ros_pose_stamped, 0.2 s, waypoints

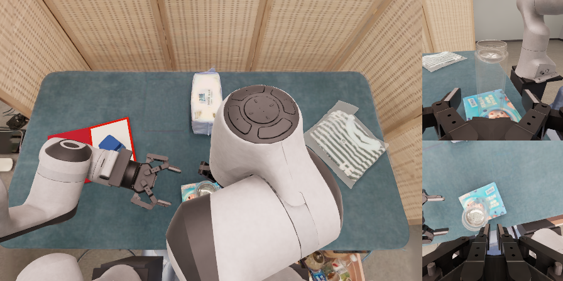R 263 -65 342, 0 2 -100, -25 -97 -2, 11. L 282 74 193, -23 -93 -28, -97 24 0, 85. Camera 157 -23 868, 36 -1 -93, 0 -100 1
right_pose: {position: {x: 0.2629, y: -0.0648, z: 0.3417}, orientation: {x: -0.992, y: 0.128, z: 0.003, w: 0.009}}
right_gripper: {position: 0.0113}
left_pose: {position: {x: 0.2822, y: 0.0739, z: 0.1925}, orientation: {x: 0.493, y: -0.630, z: 0.371, w: 0.472}}
left_gripper: {position: 0.0849}

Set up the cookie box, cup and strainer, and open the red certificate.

right_pose: {position: {x: 0.2640, y: -0.0669, z: 0.3459}, orientation: {x: -0.992, y: 0.128, z: 0.003, w: 0.000}}
left_pose: {position: {x: 0.2835, y: 0.0751, z: 0.2035}, orientation: {x: 0.487, y: -0.626, z: 0.373, w: 0.481}}
left_gripper: {position: 0.0850}
